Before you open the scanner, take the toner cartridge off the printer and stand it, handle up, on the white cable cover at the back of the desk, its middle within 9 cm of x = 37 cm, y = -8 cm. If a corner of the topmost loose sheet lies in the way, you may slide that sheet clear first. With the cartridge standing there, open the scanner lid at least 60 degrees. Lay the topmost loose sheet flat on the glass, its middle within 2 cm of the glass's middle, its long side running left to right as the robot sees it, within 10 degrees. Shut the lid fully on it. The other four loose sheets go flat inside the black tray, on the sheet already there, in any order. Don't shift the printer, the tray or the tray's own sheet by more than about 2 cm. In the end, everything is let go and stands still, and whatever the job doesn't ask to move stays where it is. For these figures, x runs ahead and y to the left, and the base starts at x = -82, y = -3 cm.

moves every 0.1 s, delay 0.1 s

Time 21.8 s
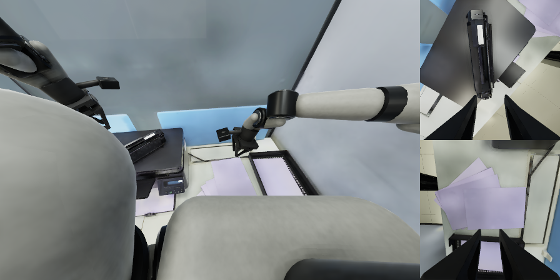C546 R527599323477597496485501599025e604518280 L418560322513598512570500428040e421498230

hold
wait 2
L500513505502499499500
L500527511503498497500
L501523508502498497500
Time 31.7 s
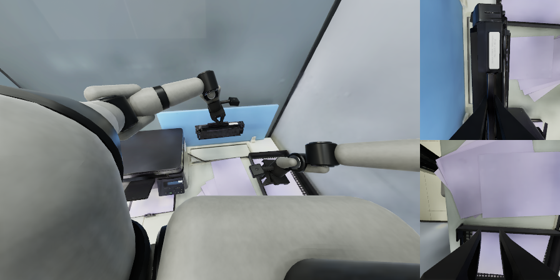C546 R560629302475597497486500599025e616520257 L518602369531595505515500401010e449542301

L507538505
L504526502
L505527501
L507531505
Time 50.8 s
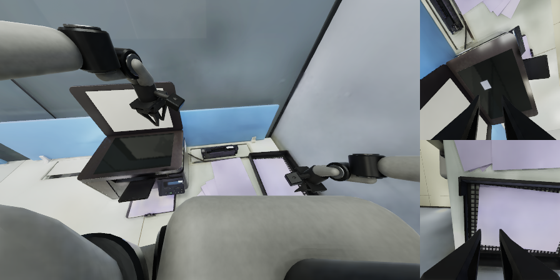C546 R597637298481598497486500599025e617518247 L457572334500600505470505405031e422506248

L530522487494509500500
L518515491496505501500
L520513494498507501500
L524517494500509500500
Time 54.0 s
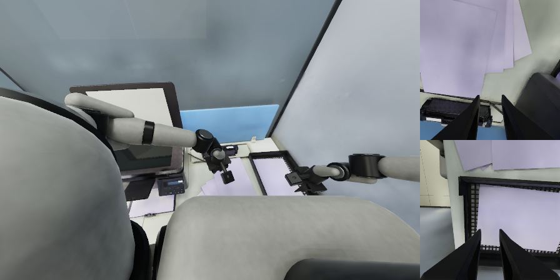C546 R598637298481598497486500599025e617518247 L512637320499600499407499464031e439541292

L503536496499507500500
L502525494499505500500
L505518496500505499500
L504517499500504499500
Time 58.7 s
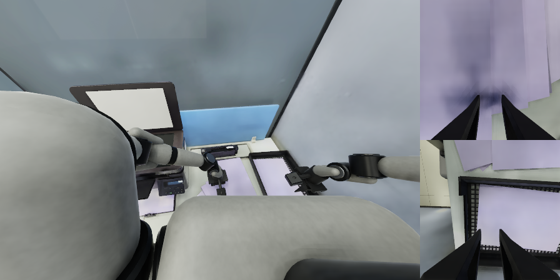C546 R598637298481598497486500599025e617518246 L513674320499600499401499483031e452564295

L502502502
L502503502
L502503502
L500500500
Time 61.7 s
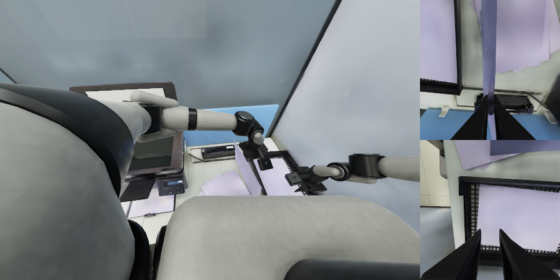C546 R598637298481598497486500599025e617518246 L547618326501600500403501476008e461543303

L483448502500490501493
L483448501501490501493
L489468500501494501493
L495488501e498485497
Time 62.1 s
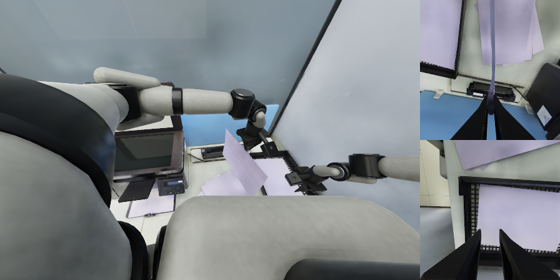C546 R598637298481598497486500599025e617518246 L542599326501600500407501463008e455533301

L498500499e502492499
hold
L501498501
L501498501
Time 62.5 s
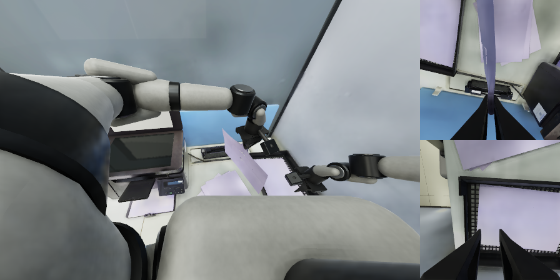C546 R598637298481598497486500599025e617518246 L541598326500600500407500462008e454530300

hold
hold
hold
hold
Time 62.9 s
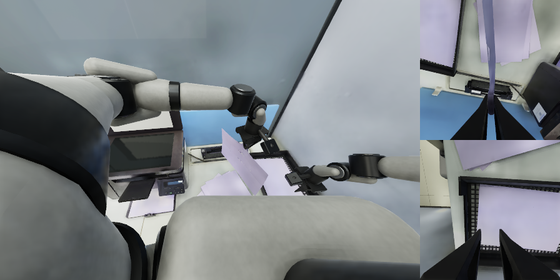C546 R598637298481598497486500599025e617518246 L541598326500600500407500462008e454530300

hold
hold
hold
hold
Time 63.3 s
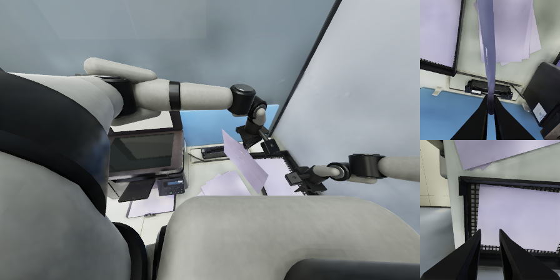C546 R598637298481598497486500599025e617518246 L541598326500600500407500462008e454530300

hold
hold
hold
hold
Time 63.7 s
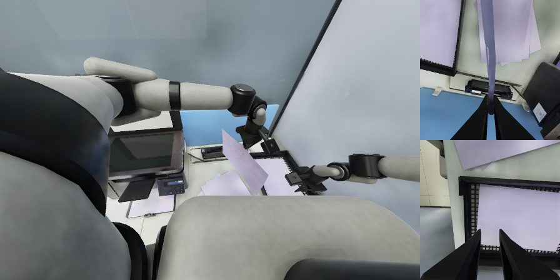C546 R598637298481598497486500599025e617518246 L541598326500600500407500462008e454530300

hold
hold
hold
hold
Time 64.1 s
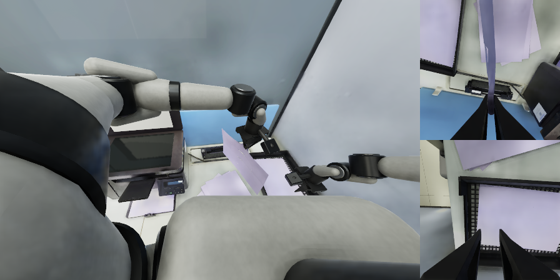C546 R598637298481598497486500599025e617518246 L541598326500600500407500462008e454530300

hold
hold
hold
hold
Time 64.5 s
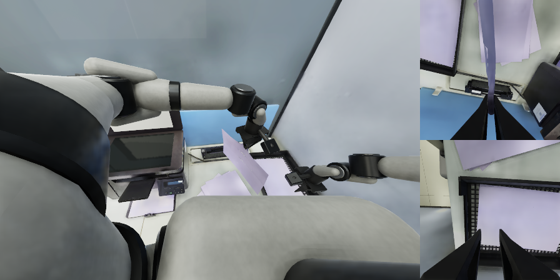C546 R598637298481598497486500599025e617518246 L541598326500600500407500462008e454530300

hold
hold
hold
hold
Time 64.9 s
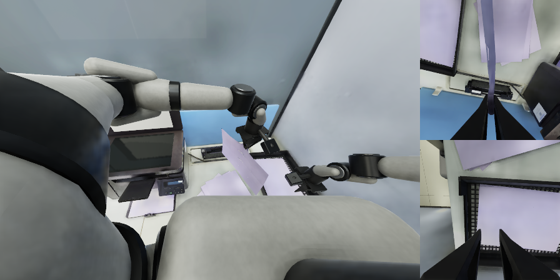C546 R598637298481598497486500599025e617518246 L541598326500600500407500462008e454530300

hold
hold
hold
hold
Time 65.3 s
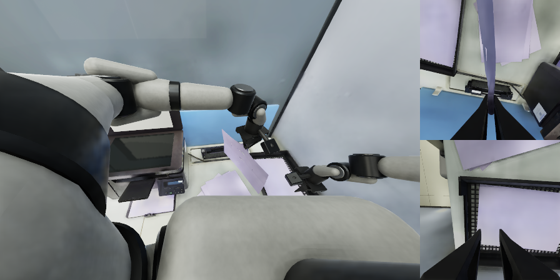C546 R598637298481598497486500599025e617518246 L541598326500600500407500462008e454530300

hold
hold
hold
hold
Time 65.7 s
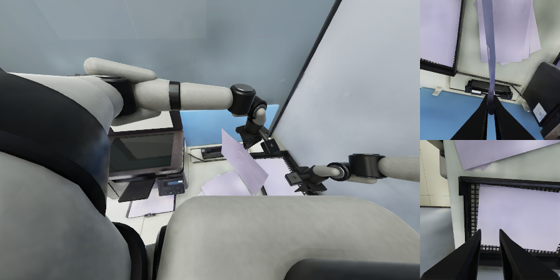C546 R598637298481598497486500599025e617518246 L541598326500600500407500462008e454529300

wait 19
L489489501500495500493
L478479502500491500493
L472471505500489500493
L480482504500493501493e489478488
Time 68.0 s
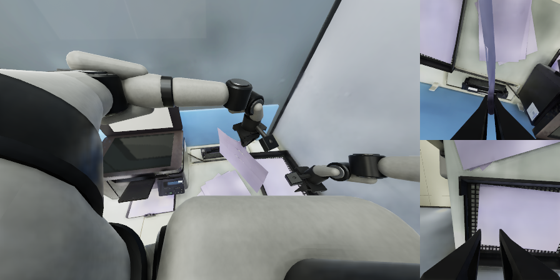C546 R598637298481598497486500599025e617518246 L537593326501600500411501455008e451526298

L480484502500493501493e490476486
L478478501500491500493
L471473505501488500493
L481482504501492501493
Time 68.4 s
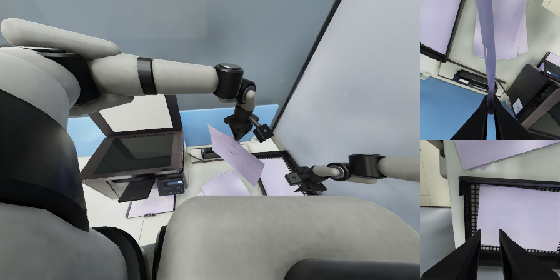C546 R598637298481598497486500599025e617518246 L528585327501600499417500445008e445518292

L481483501500493501493
L478478499499491501493e490479480
L471472503500488501493e488474474
L481481504502493501493
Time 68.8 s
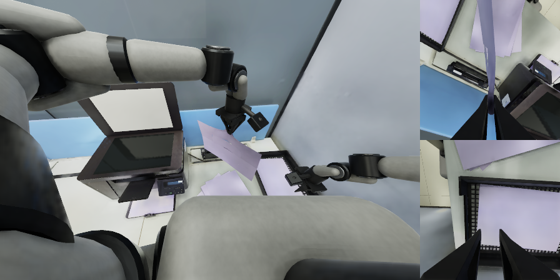C546 R598637298481598497486500599025e617518246 L521577328500600499424500435008e441512286

L480484503501493500493
L477479501499491500493
L472472503500488500493
L482481502501492501493e497484481
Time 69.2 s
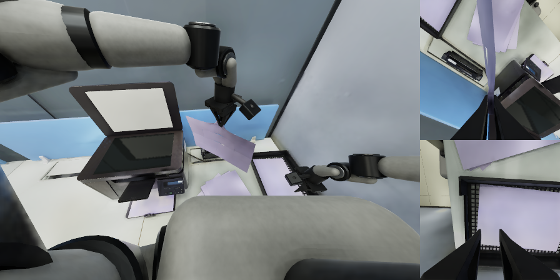C546 R598637298481598497486500599025e617518246 L512569329501600500433500426008e437507278

L481485501500493501493e498485481
L476481503500491500493
L468475507500488500493
L478484504500492500493
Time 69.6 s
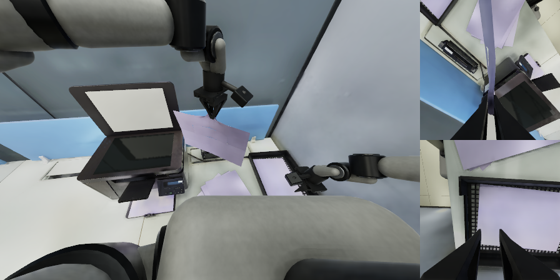C546 R598637298481598497486500599025e617518246 L504562330500600500442500419008e435502271

L478490505501492500493
L472492507501490500493e496493482
L464489510503488500493e495492478
L476491508503493500493
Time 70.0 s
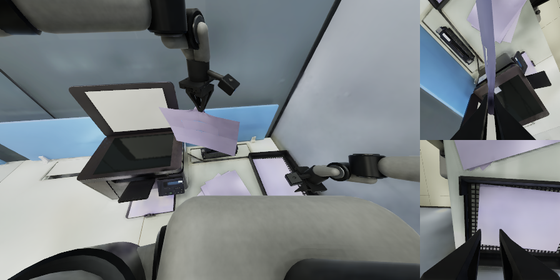C546 R598637298481598497486500599025e617518246 L494557333500600501453501412008e433500265

L478495508502494500493
L473499511502492500493
L463499514503489499493
L474500510502493500493
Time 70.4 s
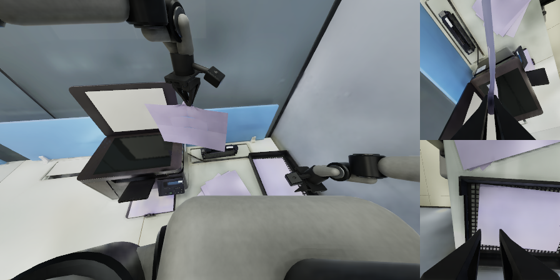C546 R598637298481598497486500599025e617518246 L484554337501600505463505407008e431499260

L475502509502493500493
L471502511502492500493
L463501514503489500493
L474501509502492500493
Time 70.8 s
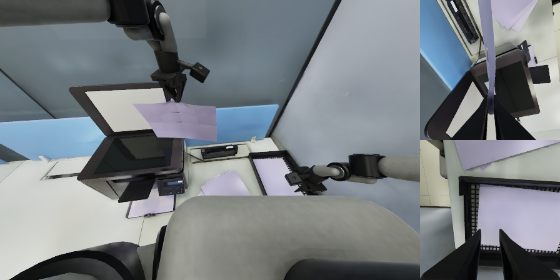C546 R598637298481598497486500599025e617518246 L473554342501600509474509404008e430500257

L477502508501493500493
L470502511502492500493e500499496
L462501515503489499493e499499496
L476500508502493500493
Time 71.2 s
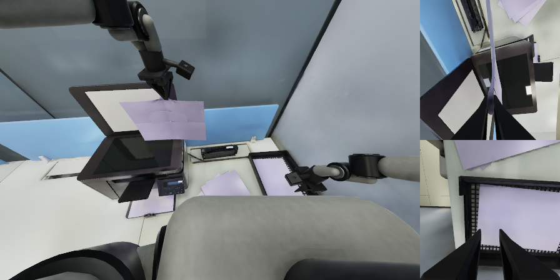C546 R598637298481598497486500599025e617518246 L462554347500599512486512402008e429500256

L480497509502494500493
L473498512503492500493
L464497515504489499493
L476501508502493500493
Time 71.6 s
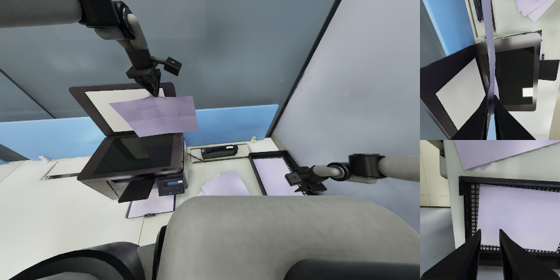C546 R598637298481598497486500599025e617518246 L452553351500599516496516401008e428501255

L476501508502493500493
L471501512503491500493
L462501515503488500493
L476502508501493500493
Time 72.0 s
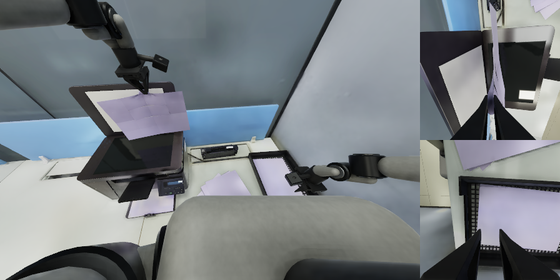C546 R598637298481598497486500599025e617518246 L441553356498598520509520402008e428502256

R488501493500498499500 L478503508502498500493
R476504486500495500500 L473503511
R466505482500492501500 L462505512503499501493
R481502492501495500500 L474506506
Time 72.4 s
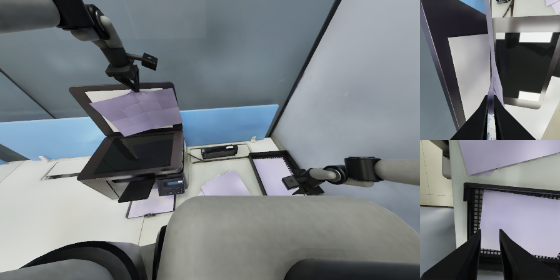C546 R592639294481598495481501598025e617518246 L431553360498597523513523403008e427503257

R480502493501496500508 L477507506502500501493
R475504489501494500508 L472507510503501501493
R465505483500492501505 L464511510503499501493
R466505484501492501506 L476520503
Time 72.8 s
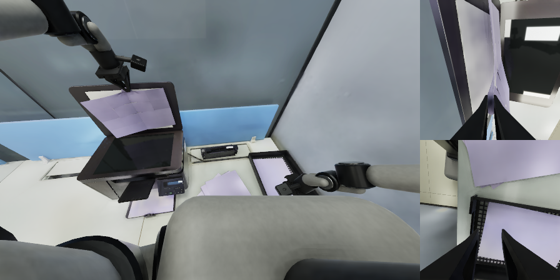C546 R584640290482598494474501597032e617519247 L420555364497596527513527405008e426505258

R466505485501492501505 L489525498
R467505484500493501500 L497524497
R467505484500493501505 L500521486497501500493
R467505484501492501505 L502517475496501500493
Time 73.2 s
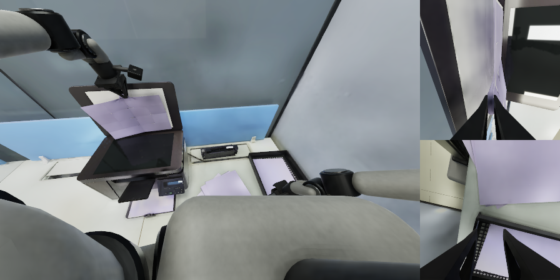C546 R572643283482598492465501593037e617522251 L416563364496596528514528405008e424507258

R467505483500492501500 L501512473
R466505483500492501505 L501511472497500499493
R465505483501492501505e500521516 L502513469496499499493
R465504482500493502500e500523515 L503516468495499499493
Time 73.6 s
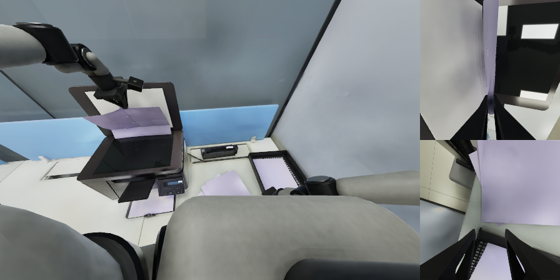C546 R560645277484598491455501589043e617527258 L417569353497597523512523403008e423507252

R467505480498494502506 L503518470496500499493
R470505483499492500505 L502520471496500500493
R467504482500492501500 L503523470495500500493
R477502484498495501500 L501513482497500500493
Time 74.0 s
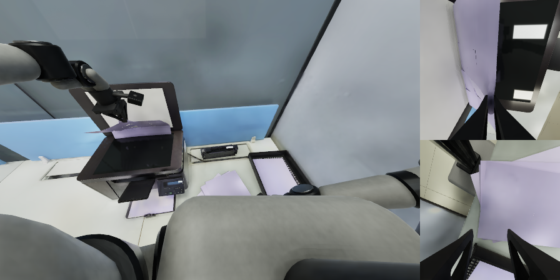C546 R548648271483598490447500585048e616535265 L418578341498599516513516402008e422506245

R490499493 L501513483498499500493
R499498499 L502519478497500500493
L503528471495500499493
L500517483
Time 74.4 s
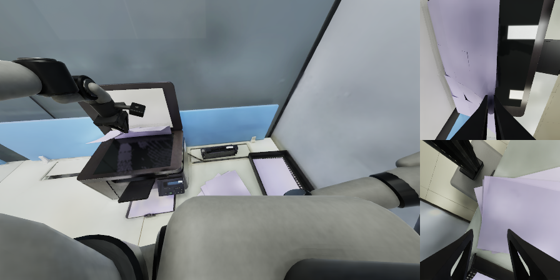C546 R543649268482598488444500583048e614539268 L420584333499599512513512402008e422507241

L501518484497500500493
L502524480497500500493
L503533473495500500493
L500522481496500500493
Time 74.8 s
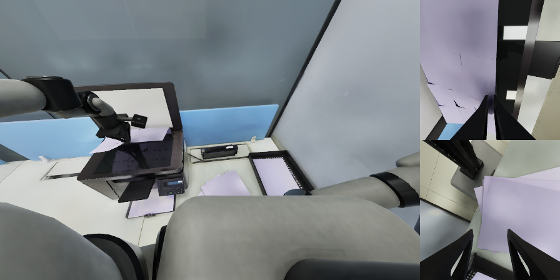C546 R543648268483598487444501583048e614539268 L421593327500600508513508401008e422508239

L501520486497500500493
L501526484497500500493
Re502502496 L503535478495501499493
Re503503496 L501524483495500500493
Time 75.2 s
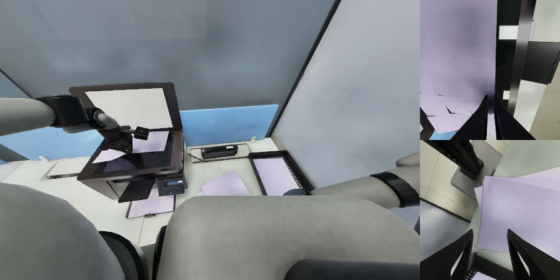C546 R543648268483598488443501582048e614539268 L421602321500600504514504401008e421509239

L501518490
L502520492499501500493
L503525491
L502525492
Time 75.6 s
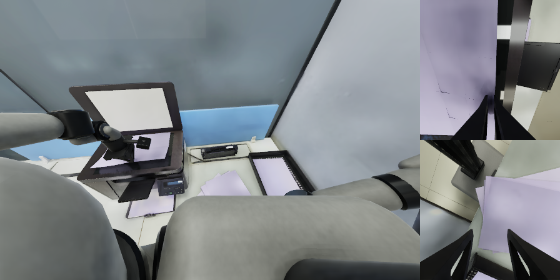C546 R544648267483598487444501583048e615540267 L421610317500600502515502401008e420510240

L501514497499501500525
L500506498499501500525
L500502498499501500520
L500502498
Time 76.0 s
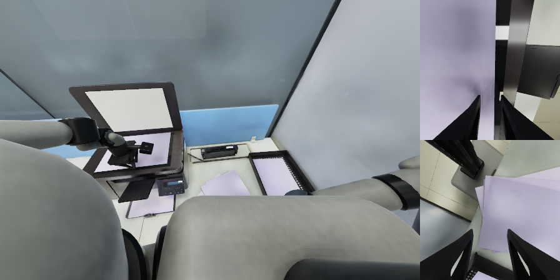C546 R544648267483598487444501583048e615540267 L422615316501600501514501401030e420512242

L500502498
L500501498
L500501498
L500485500
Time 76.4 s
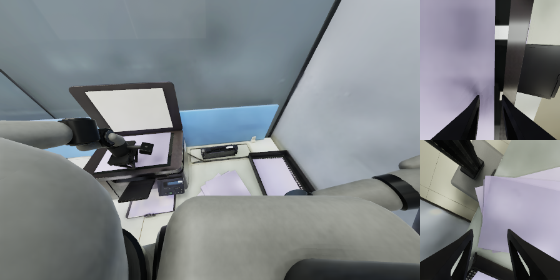C546 R544648267483598487444501583048e615540267 L422615316501600501514501401032e420512242

L499471501
L497462504
L493461511505500501500
L492463513506500501500
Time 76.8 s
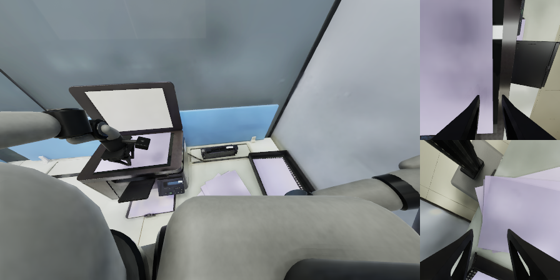C546 R544648267483598487444501583048e615540267 L421606316501600500513500401032e421510238

L491466513506499501500
L489466515507500501500
L488466515508500501500
L487467515508499501500
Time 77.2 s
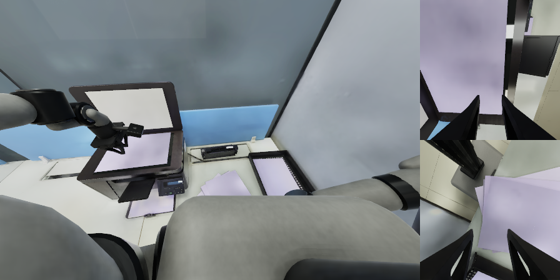C546 R544648267483598487444501583048e615540267 L418594322499600509512509401032e422508234

L487467515507499501500
L487467516507499501500
L488467515507499501500
L489467515507500500500
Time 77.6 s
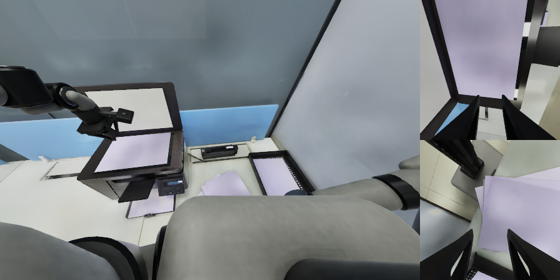C546 R544648267483598487444501583048e615540267 L412582328497598519512519403032e422506232

L488467515507500500500
L488468515507499500500
L490468515507499500500
L490468515507500501500
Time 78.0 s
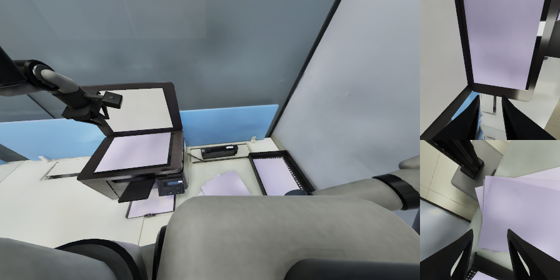C546 R544648267483598487444501583048e615540267 L407570334496596528513528405032e423505231

L491469515506500501500
L495480509504500500500
L497484507503500500500
L497483508504501500500
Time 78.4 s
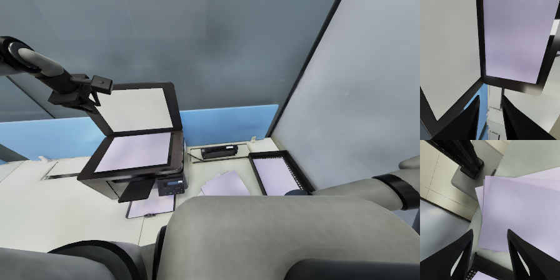C546 R544648267483598487444501583048e615540267 L403561339494594535513535407032e423505232

L496481509504500500500
L497485507503500499500
L499488505502500499500
L499490504502500500500
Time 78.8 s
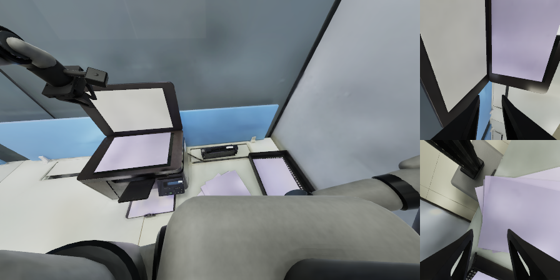C546 R544648267483598487444501583048e615540267 L401555341494592539512539409032e423504233

L500491504
L499489504502500500500
L499489504
L499491503502500500500
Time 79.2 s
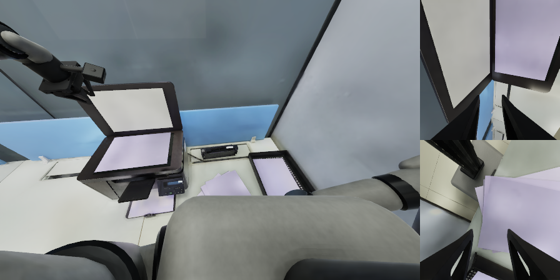C546 R544648267483598487444501583048e615540267 L401553343494591540512541410032e423504233

L501493502e496501499
L501495501
L499502497
L495508495
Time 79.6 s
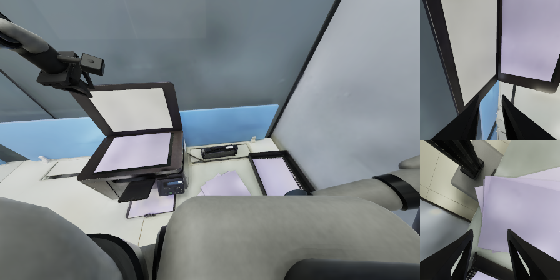C546 R544648267483598487444501583048e615540267 L402549345495590544511544411032e422504233

L497501498
L498499498
L498499498
hold
